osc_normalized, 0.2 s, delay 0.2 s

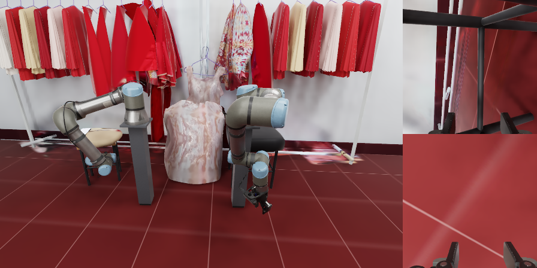R -297 -418 223, 16 -13 -98, 83 55 7, 53. L 245 782 233, 86 30 -42, -40 -14 -91, 53. Camera -1245 -116 1074, 92 3 -38, 4 -100 0

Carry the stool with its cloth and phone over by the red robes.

[0.000, 0.000, 0.000, 0.000, 0.000, 0.000, -0.21, -0.248, -0.082, 0.041, 0.021, -0.040, 0.001, -0.19]
